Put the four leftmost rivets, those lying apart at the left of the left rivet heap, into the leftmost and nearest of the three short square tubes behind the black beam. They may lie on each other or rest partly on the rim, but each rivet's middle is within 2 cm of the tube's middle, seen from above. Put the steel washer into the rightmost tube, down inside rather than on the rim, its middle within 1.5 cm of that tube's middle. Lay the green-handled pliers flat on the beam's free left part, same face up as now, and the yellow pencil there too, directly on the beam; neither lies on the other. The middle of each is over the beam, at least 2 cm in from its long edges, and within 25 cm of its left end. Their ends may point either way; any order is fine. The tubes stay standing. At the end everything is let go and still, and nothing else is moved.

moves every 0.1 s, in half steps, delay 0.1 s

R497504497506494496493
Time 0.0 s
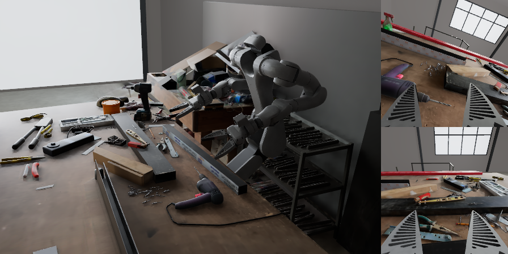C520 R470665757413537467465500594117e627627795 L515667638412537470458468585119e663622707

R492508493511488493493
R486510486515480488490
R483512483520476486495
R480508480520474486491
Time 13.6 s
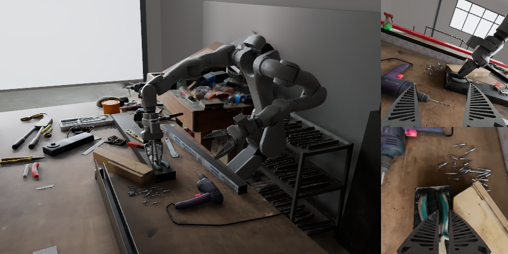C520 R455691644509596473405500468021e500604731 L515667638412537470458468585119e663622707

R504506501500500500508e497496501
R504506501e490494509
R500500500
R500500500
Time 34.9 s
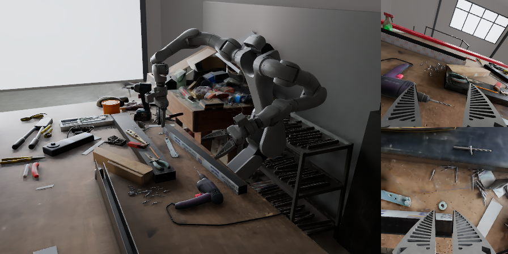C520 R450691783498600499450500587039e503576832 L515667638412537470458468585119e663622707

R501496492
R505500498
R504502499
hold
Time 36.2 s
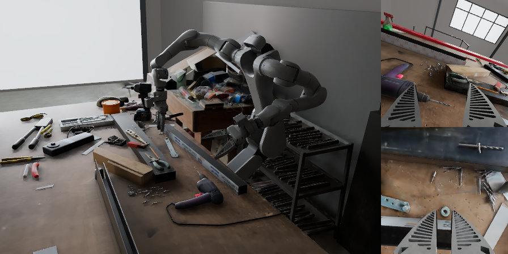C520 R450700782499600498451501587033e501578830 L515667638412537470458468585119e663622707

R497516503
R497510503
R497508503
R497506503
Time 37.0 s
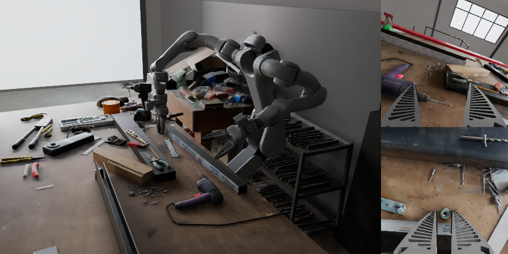C520 R450703782499600498451501587031e500579830 L515667638412537470458468585119e663622707

R497500503500500500492
R494500504502500501492
R496500505502500501492
R501502504500500500492
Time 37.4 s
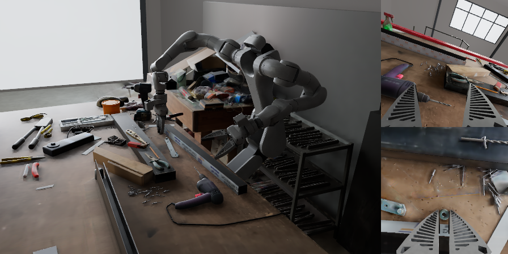C520 R450703782498600498451501587020e500579830 L515667638412537470458468585119e663622707

R501502503500500500492
R501502503500500500493
R501500503500500500495
R501500503500500500495
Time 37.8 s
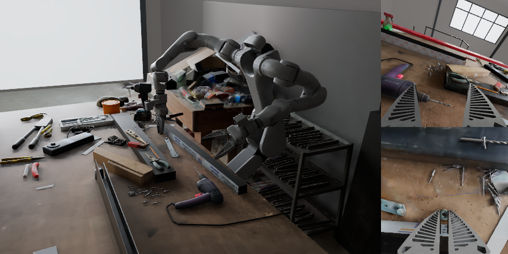C520 R450703782498600498451501587016e500579830 L515667638412537470458468585119e663622707

R501484503503500499506
R501466503
R499442502500500500495
R500426500500500500495
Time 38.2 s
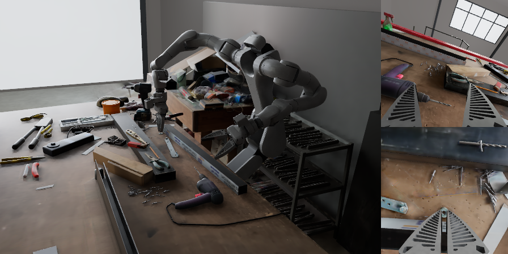C520 R450697782499600499450500587007e501577830 L515667638412537470458468585119e663622707

R501426498498500499495
R498432499
R497462501e506474502
R497486501e503482499
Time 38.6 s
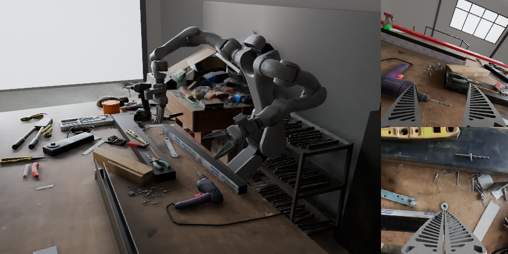C520 R451686782499600498450501587000e502573831 L515667638412537470458468585119e663622707

R495494496
R497496497
hold
hold
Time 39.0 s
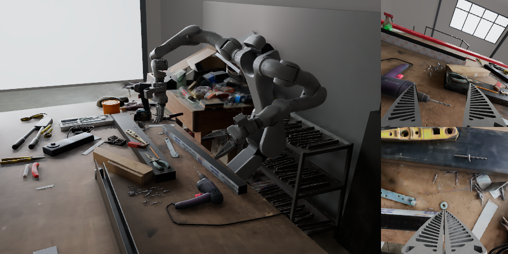C520 R450685782499600498450501587000e502572831 L515667638412537470458468585119e663622707

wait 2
R501514498500500500515
R501530498500500500515
R504548501502500501530
R504552501502500501521
R504544501500498500511
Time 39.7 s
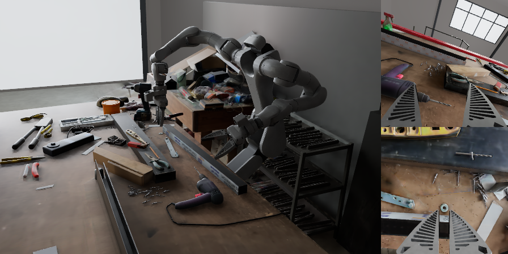C520 R450694782498600498451501587031e502574831 L515667638412537470458468585119e663622707

R503536499
R499532497
R498528499
R497522501
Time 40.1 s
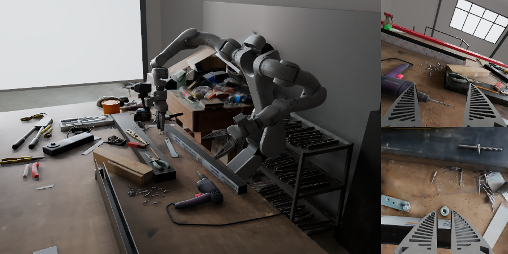C520 R450699782499600498450501587031e501576830 L515667638412537470458468585119e663622707

R497514501
R497510501
R498510499
R498512499
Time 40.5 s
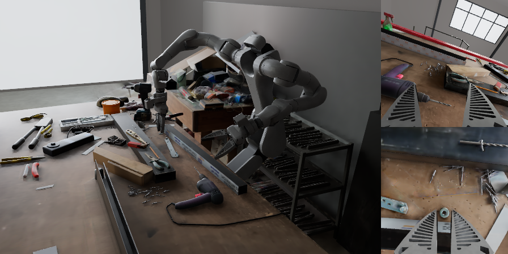C520 R450701782499600498451501587031e500577830 L515667638412537470458468585119e663622707

R497510501
R497510501
R498508499
R498506499
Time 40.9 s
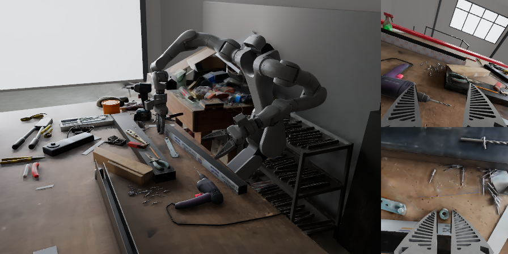C520 R450703782499600498451501587031e500578829 L515667638412537470458468585119e663622707

R497504501
hold
hold
hold
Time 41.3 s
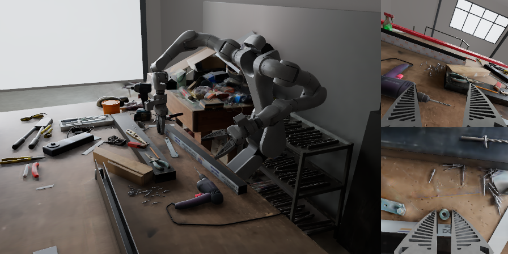C520 R450704782499600498450501587031e500578829 L515667638412537470458468585119e663622707

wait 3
R500502500
hold
R500502500500500500495
R500502500500500500495
R501502498500502500492
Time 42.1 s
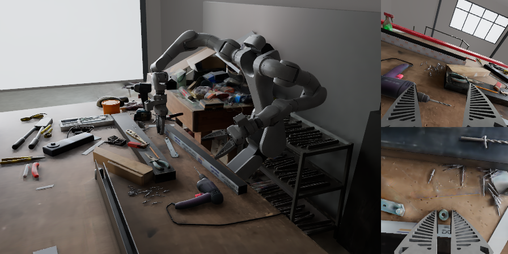C520 R450704782498600498450501587027e500578829 L515667638412537470458468585119e663622707

R501502496500502500492
R504502495498500499492
R504500495498500499492
R504500495501500498495
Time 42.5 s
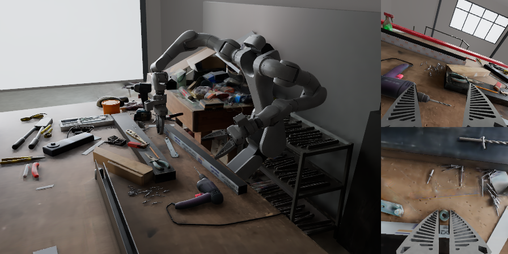C520 R449704782498600499450500587021e500578829 L515667638412537470458468585119e663622707

R504500495501500498495
R505482498498500499506
R504464499
R502440501
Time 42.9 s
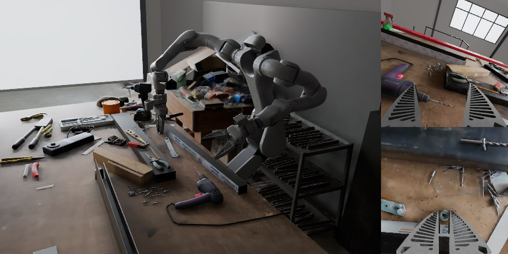C520 R450701782498600498450501587021e500577830 L515667638412537470458468585119e663622707

R502426501
R499426502
R499434502
R501462503
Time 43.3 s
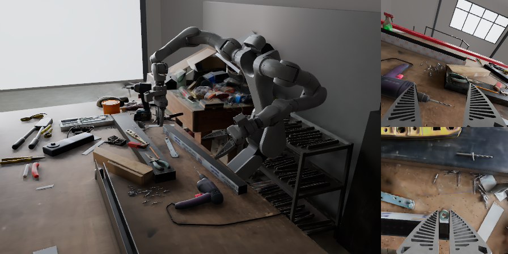C520 R450687781498600497450501587021e502573831 L515667638412537470458468585119e663622707

R501486503
R503498503
R506498502
R506500502
R506500502
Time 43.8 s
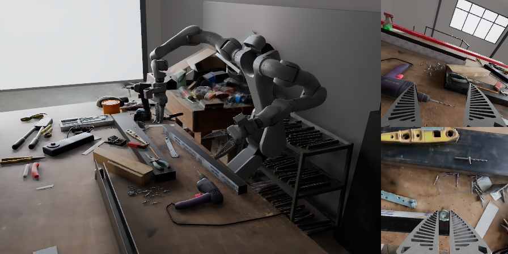C520 R449686781498600497450501587021e503572831 L515667638412537470458468585119e663622707

hold
hold
hold
hold
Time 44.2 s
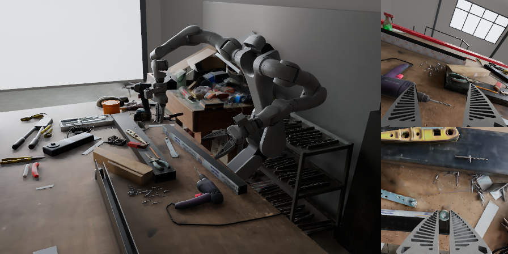C520 R450686782498600498450501587021e502571831 L515667638412537470458468585119e663622707

hold
R476496491499500502500
R453492483498500506500
R438492478497500509500
R430494477496500511500
R432496477495500509500
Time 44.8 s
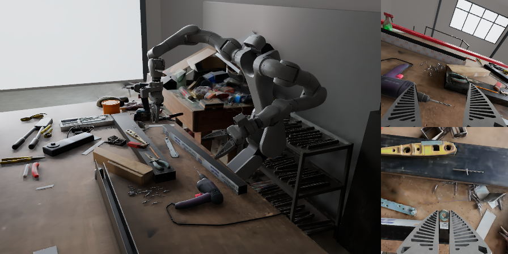C520 R439683777493600495450501587021e499571827 L515667638412537470458468585119e663622707

R432498477495500509500
R430500477497500509500
R432500476497500509500
R432502476497500509500
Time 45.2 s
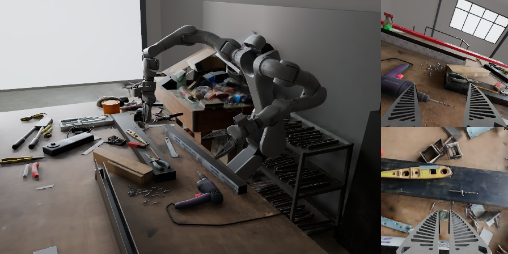C520 R426682773488599492450501587021e494571822 L515667638412537470458468585119e663622707

R428502476494500511500
R430502475495500509500
R432504476497500509500
R429504474496500511500
